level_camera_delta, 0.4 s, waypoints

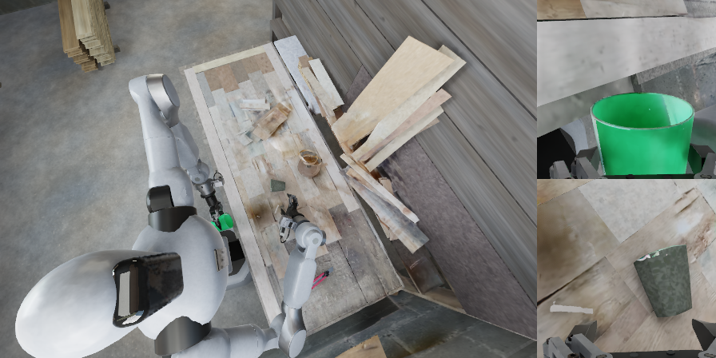R 80 954 178, -22 78 59, 32 -51 80, 86. L -237 996 70, 27 61 -74, 2 -78 -63, 74. Camera 1044, 0 95 30, 100 0 0

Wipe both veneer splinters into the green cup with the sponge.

R500503565491472490499 L507535491499499502459
